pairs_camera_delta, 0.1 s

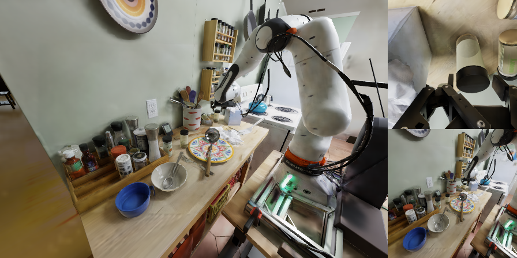R 200 -157 1111, -5 58 81, -100 -5 -2, 63. Camera 457, 5 -89 -45

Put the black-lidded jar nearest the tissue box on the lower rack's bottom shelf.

position x=+0 y=+1 z=-2 rotation rx=-0.4 ry=+0.0 rz=+0.0 grip=-40
